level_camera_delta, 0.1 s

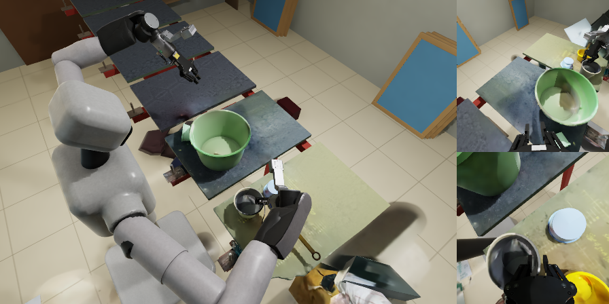R 132 921 439, -18 89 42, 98 21 -2, 21. L -126 709 891, 65 73 -20, -29 0 -96, 23. Camera 992, 0 81 59, 100 -1 0

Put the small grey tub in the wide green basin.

R500500500500500500479 L500500500500500500501
